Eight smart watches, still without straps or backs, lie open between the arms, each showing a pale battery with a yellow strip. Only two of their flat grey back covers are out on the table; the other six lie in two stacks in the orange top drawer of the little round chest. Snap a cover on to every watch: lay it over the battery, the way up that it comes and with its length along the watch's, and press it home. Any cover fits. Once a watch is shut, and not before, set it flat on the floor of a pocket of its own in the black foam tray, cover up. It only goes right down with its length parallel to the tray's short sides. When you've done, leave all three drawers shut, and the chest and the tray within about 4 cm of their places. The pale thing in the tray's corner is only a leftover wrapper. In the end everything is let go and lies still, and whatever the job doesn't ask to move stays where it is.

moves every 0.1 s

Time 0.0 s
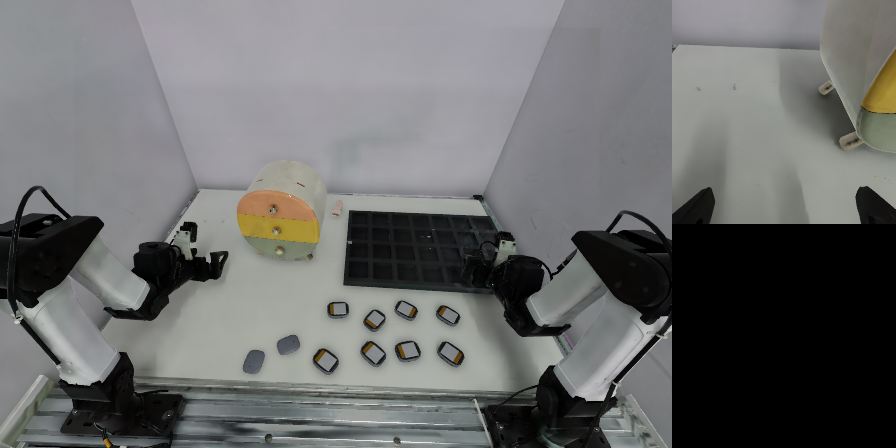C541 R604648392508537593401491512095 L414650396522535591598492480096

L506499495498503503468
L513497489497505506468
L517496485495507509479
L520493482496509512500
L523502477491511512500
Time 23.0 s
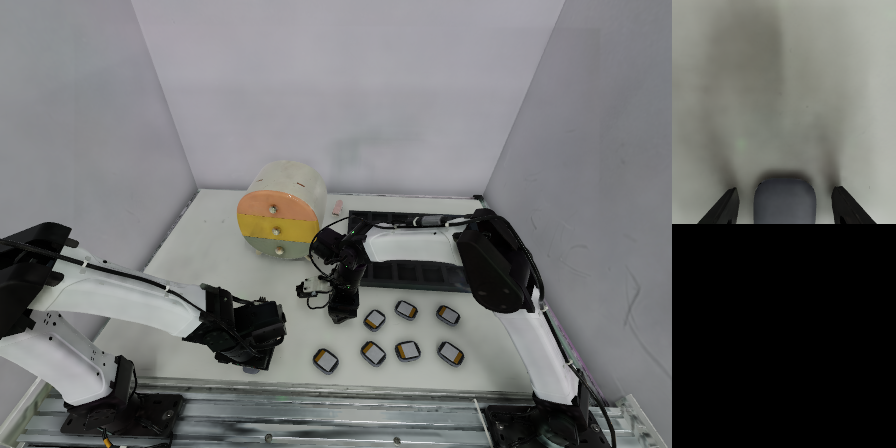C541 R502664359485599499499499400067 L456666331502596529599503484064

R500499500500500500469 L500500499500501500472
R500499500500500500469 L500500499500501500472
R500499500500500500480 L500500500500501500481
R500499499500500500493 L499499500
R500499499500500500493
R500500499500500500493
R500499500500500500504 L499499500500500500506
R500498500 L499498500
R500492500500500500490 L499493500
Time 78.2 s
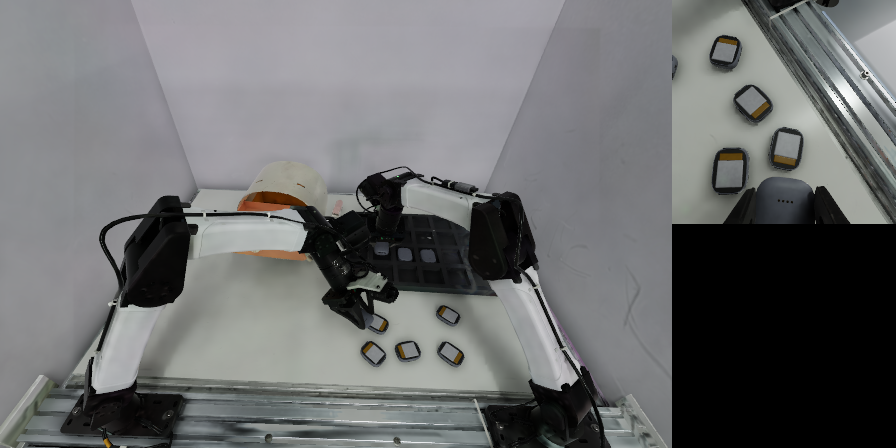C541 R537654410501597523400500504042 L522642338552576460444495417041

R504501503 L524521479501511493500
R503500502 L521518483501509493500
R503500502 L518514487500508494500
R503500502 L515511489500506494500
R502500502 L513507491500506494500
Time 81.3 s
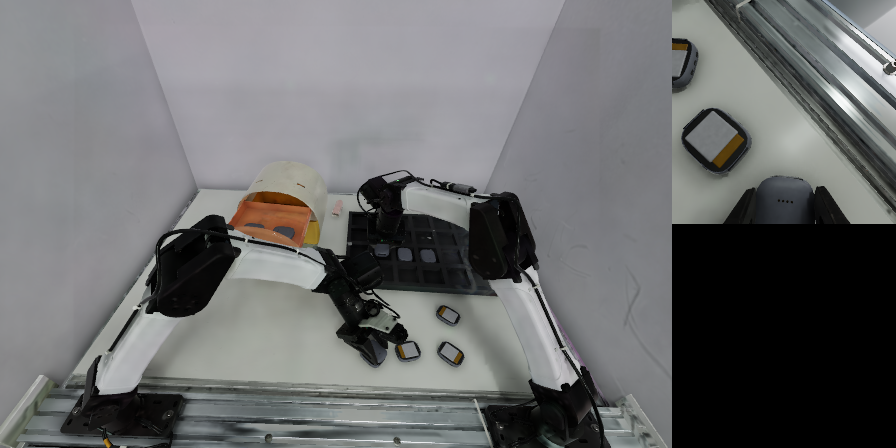C541 R538657411501597524400500506041 L529660330553571455436500423041

R502512497 L498518503500497503500
R502511497 L494523503500497507500
R502510497 L490525503501496509500
R502510496 L488526503501496510500
R502509496 L486528503501496511500
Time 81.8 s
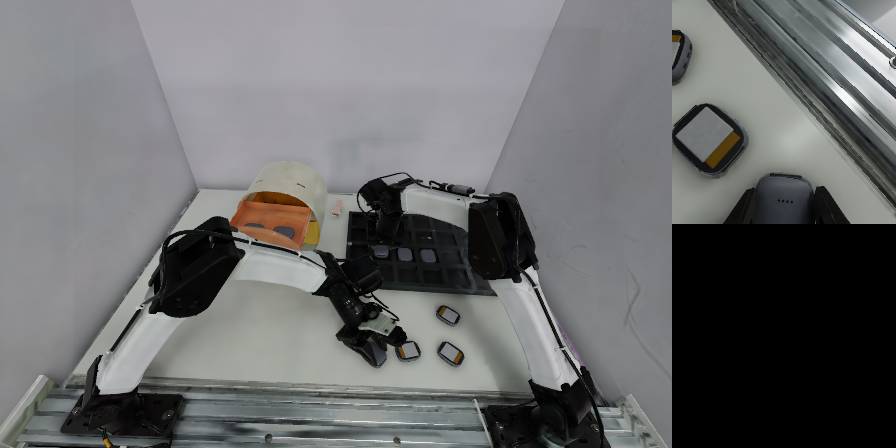C541 R537658412500597525400499506041 L529662329553571455436499423041

R503508496 L484531502501496512500
R503508495 L482533502501496513500
R503507495 L481536502501495514500
R502506496 L479538502501495516500
R501503498 L478540502501495517500
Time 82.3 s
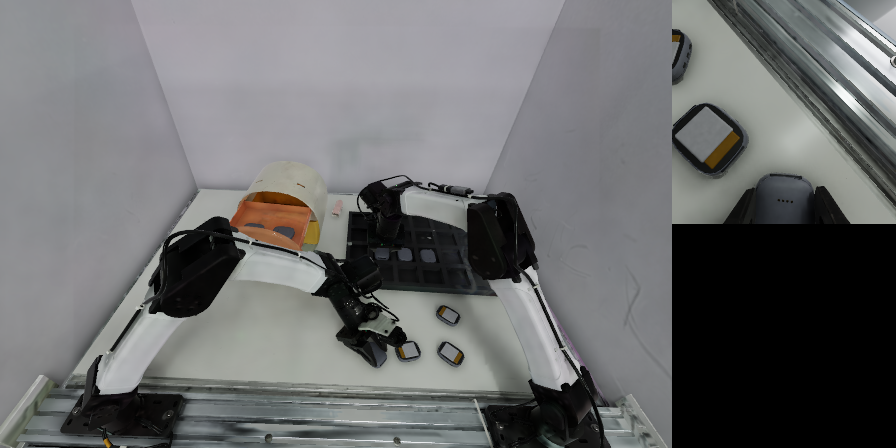C541 R538660411501597523400500506041 L529662329553571455436500423041

L476541502501495517500
L477540502501495517500
L477539502501495517500
L477539502501495516500
L477539502501495516500
L477539502501495517500
L477539502501495517500
L477539502501495517500
L477539502501495517500
L483529501500496512500
L489519501500498508500
L494509500500499504500
L498501500500500501500
R500500500500500500514 L498501500500499502524
R500499500500500500506 L498501500500499502524
L497495500500499502518
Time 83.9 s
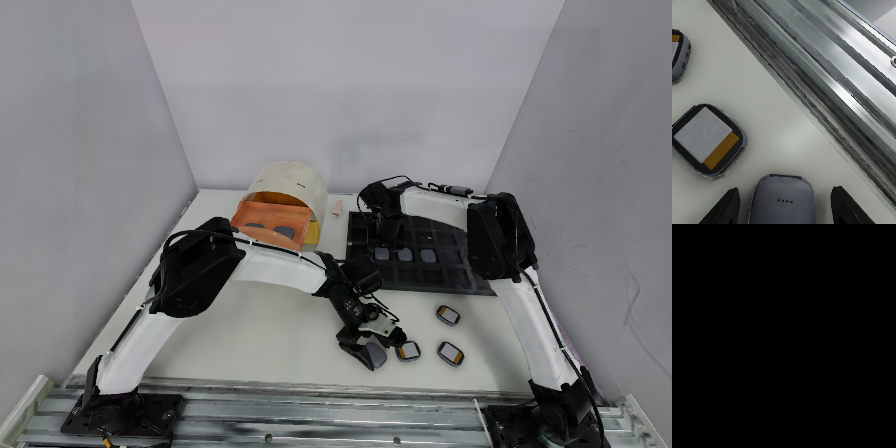C541 R538661411501597523400500506049 L529663329553571455436500424063

L497489501
R500494500 L497476501
R500490500 L498463501
R500483500 L495449506501496500500
R500476500 L493436512502493498500
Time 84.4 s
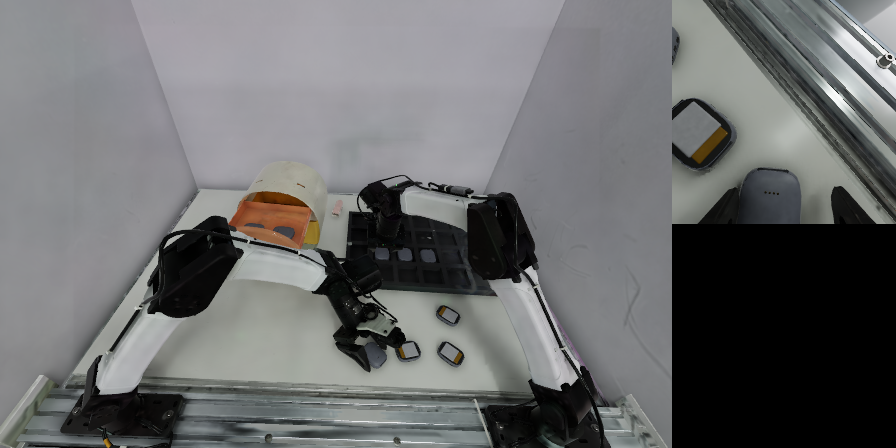C541 R538660411502597523400500506047 L527660328550573453436495424063

R500471500 L490430515503491497500
R499474490500497500500 L485432518503488497500
R499478480499495500500 L478442523502485500500
R498480472498492500500 L473452525501484502500
R495476469500490501519 L470458526500484504500
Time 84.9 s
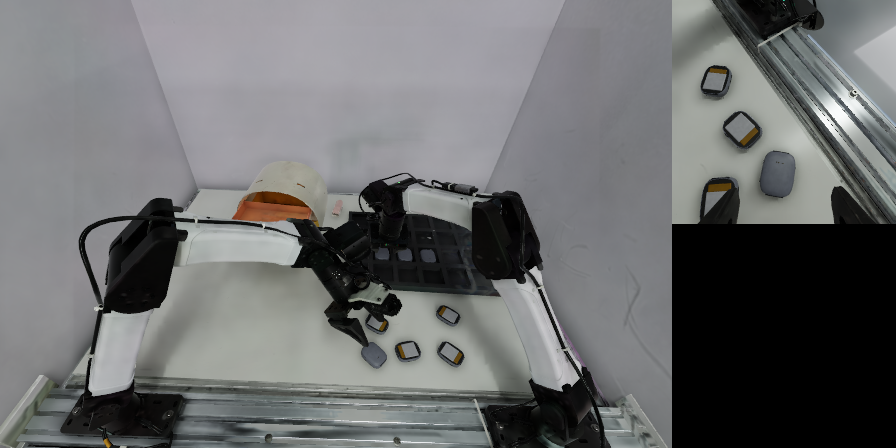C541 R540658406504598519400503504050 L523638333559570460443500418063

R488474468502488503519 L470459527501484505500
R485477468502487504513 L470460526501484505500
R483481470503487505500 L469460528502485505500
R484484472503488505500 L469458530502485505500
R485485472502488505500 L470457531503486504500
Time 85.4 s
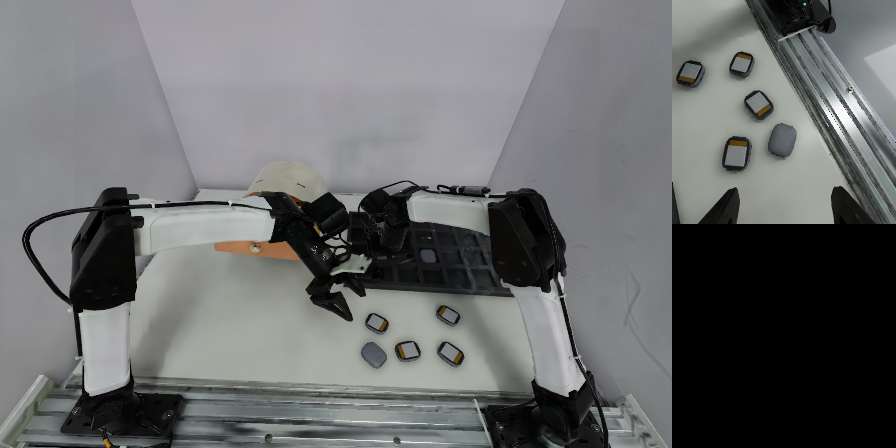C541 R539656394502598518400504492066 L514628339561572466454497411063

R484484472503488505500 L470454534503486503500
R483483472503487505500 L470453534504486503500
R484483471502487505500 L469454533504487503500
R484483471502487505500 L468456533503487503495
R485484471502488505500 L466458533503487503495
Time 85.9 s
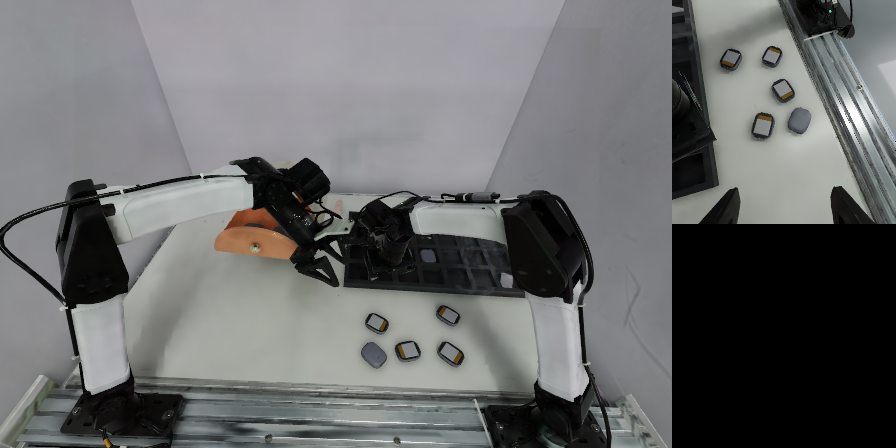C541 R535656382499599517403503478066 L505615352564573475467497406061

R486486470502488504500 L465459532503487503500
R485486469501488504500 L464460532503487502500
R485487469501487504500 L463461532503487501500
R486487469501488504500 L463463531503487501500
R487488468501488504500 L462465531503486501500
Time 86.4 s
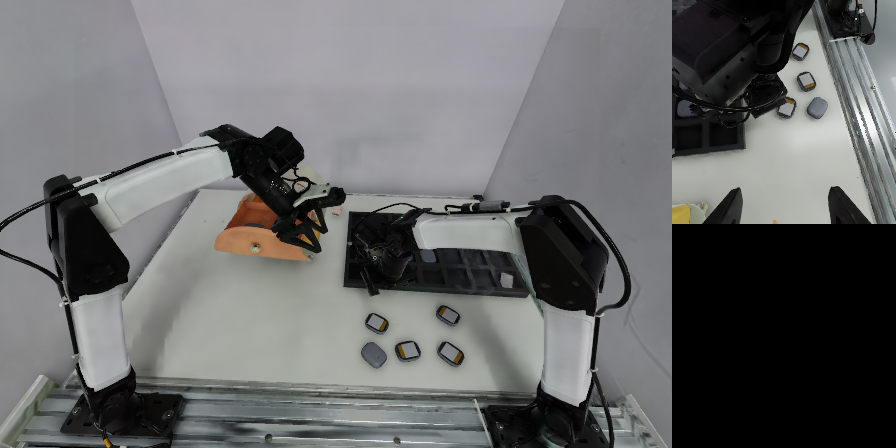C541 R533656370498599516406503465066 L495605365566573485481497402059

R487488468501488505500 L462466530503486500500
R487489469501488505500 L462469529502487500500
R487490468500488504500 L459474529502487501500
R487490468500488504500 L458477529502488501500
R487490468500488504500 L458484527502489502500
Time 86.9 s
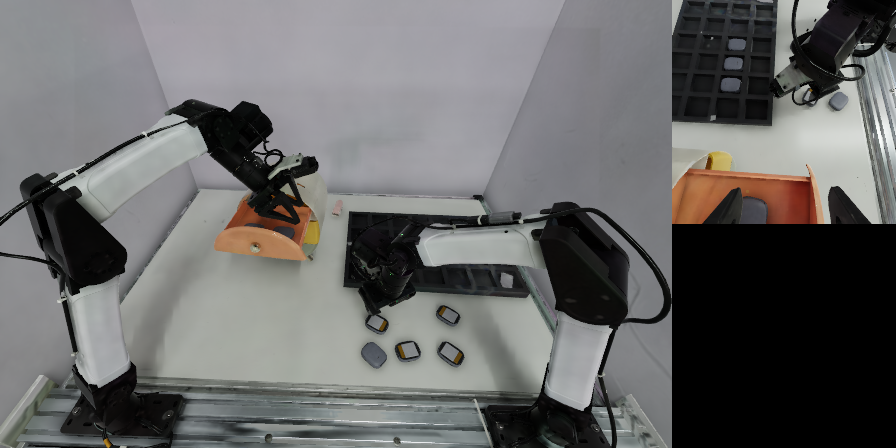C541 R530656359496599514411503454066 L483598377568573495496498400059

R488490467500488504500 L457494524501492504500
R488489467500488504500 L457501522501494505500
R488490468500488504500 L458508520501496507500
R489491466499488504500 L462519517500499509500
R489492464499488503500 L466529515501501510500
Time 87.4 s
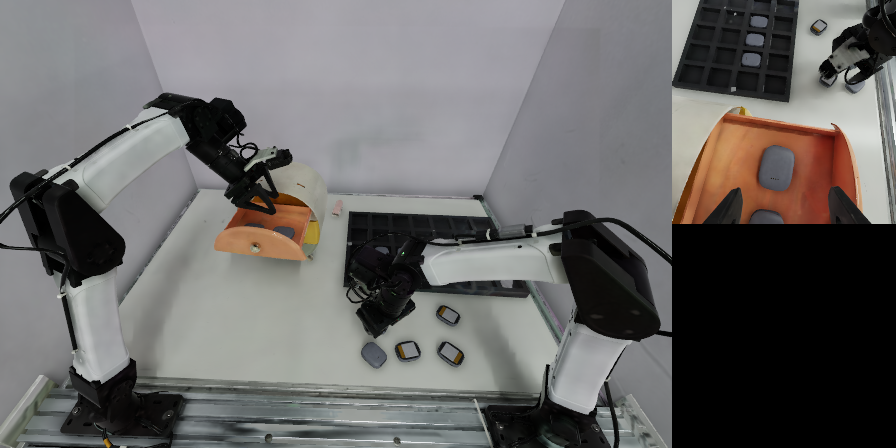C541 R528657346494599513419503441066 L468599386565576501503498400059

R489491467499489503500 L471531512501502511500
R489494467499489503500 L488536506501505513500
R491498470499490503500 L503535503502508514500
R493500472499491503500 L513534500502510514500
R493498479499493504500 L512527500502508512500
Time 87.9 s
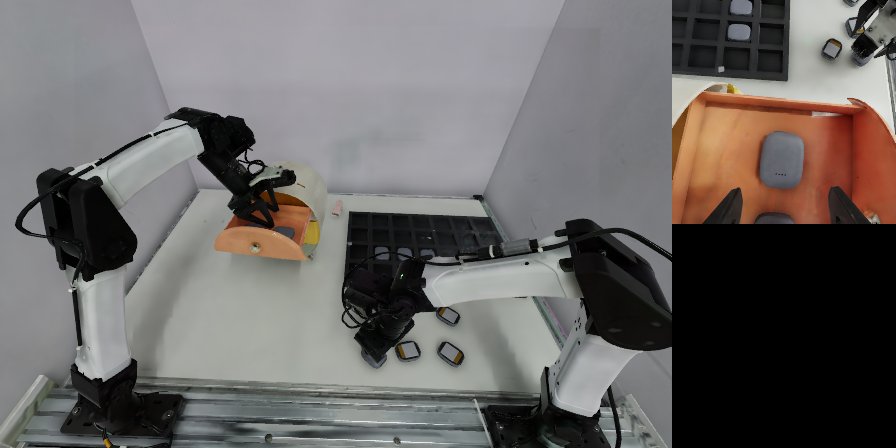C541 R526658335494599511426503433066 L467610387558582495496497400059

R493501487499495504500 L509520502503507510500
R493504494500497505500 L505513505504504509500
R494507496500498504500 L504509506505504508500
R494508496500498504500 L504508505505503507500
R493504496499498503500 L502504504504502506500
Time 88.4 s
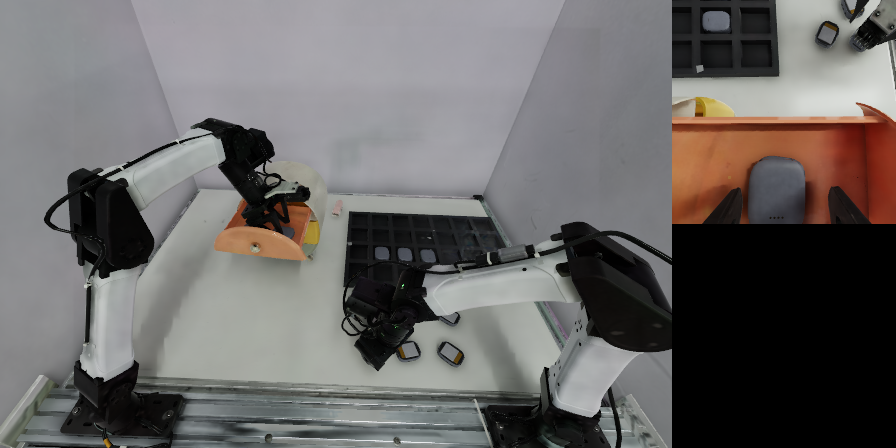C541 R525662333492599511428502431066 L472618385550586490487496401059

R494505496499498503500 L500502505504501505500
R495507495 L499502507504500504500
R496510495 L500503507504499504500
R497508495 L499502507504499503500
R496505495 L499502506503499503500
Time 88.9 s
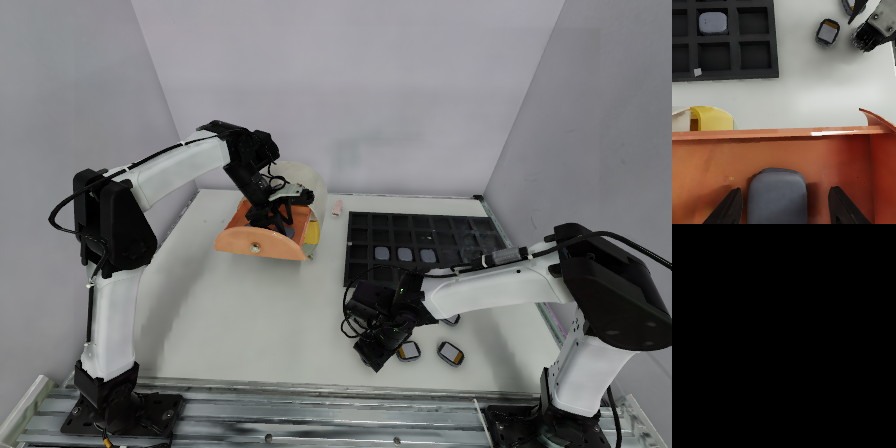C541 R525664334490599512428501431066 L474619385549586490485497401059

R496502495 L498502505503498503500
R497501495 L497503505502498504500
R498501494 L498505504502498504500
R498501494 L498506503501498504500
R498501495 L497506503501498504500
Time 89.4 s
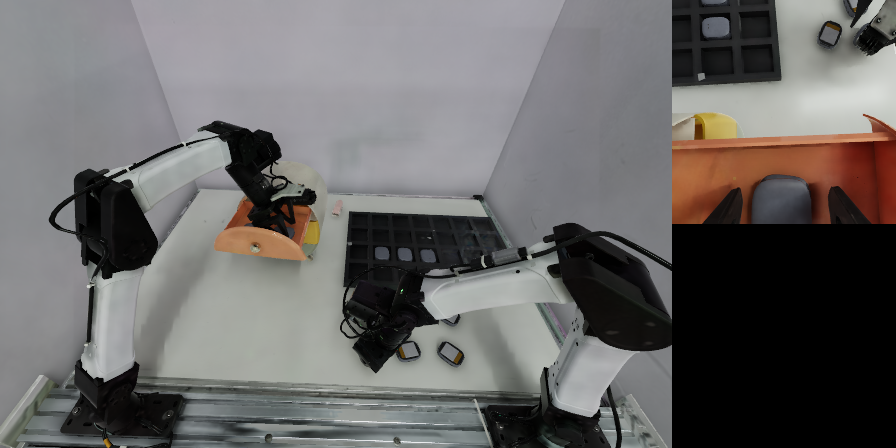C541 R524664333490599511428500431066 L475619386550586491484499401059

R499501496 L496506503500497504500
R499501498 L495506503500497504500
L494505503500497504500
L494505503500497504500
L494504503500497504500
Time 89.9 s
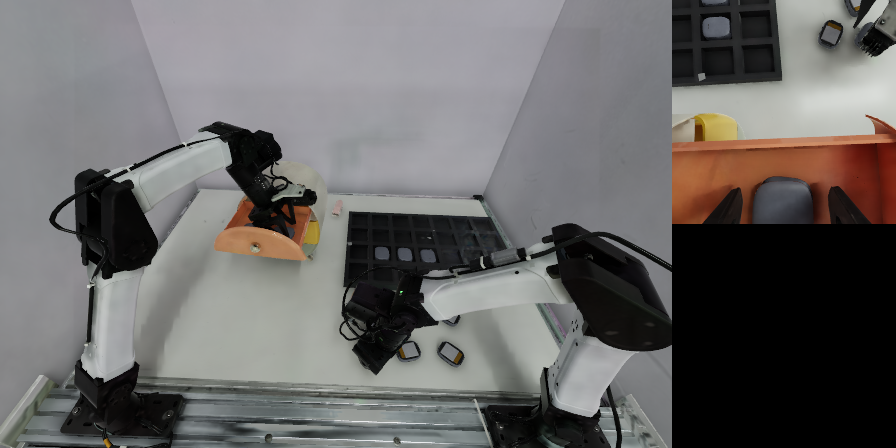C541 R524664332489599510429499430066 L475619386550586492484500401059

L495504502500497504500
L496504501500498503500
L497503501
L498501500
hold
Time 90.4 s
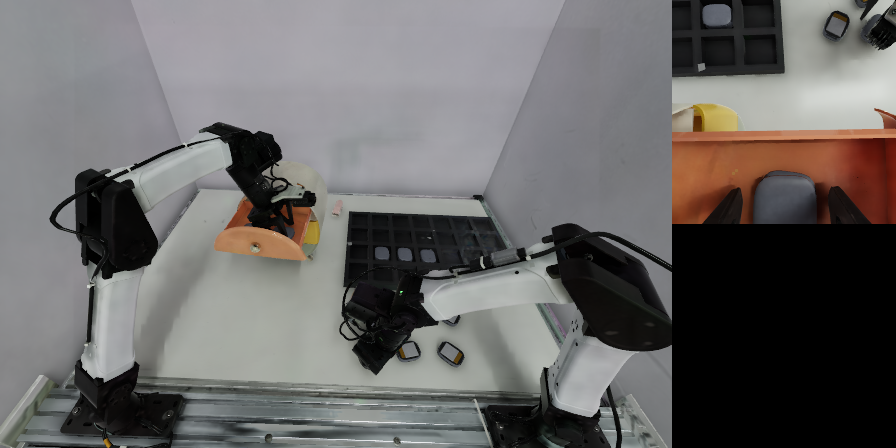C541 R524664332489599510429499430066 L474620387547588493487499401059

hold
hold
R500500500500500500470 L501499499500500500476
R500500500500500500470 L500499499500500500476
R500500500500500500480 L500499500500500500485
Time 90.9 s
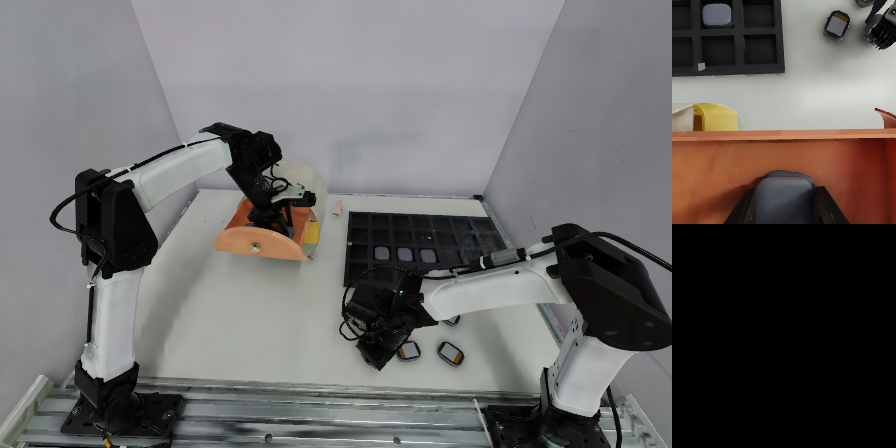C541 R524664332489599510429499430043 L474621387547588493487499401040

R500500500500500500493
R500499500500500500493
R500499500500500500493
L500499500500500500506
L500498500
R500492500 L500493500
R500486500 L501487500
R510472512500507500490 L505475502500495495500
R520458524501514500490 L509465502500490491500
R527457535501519501490 L510463501499487489500
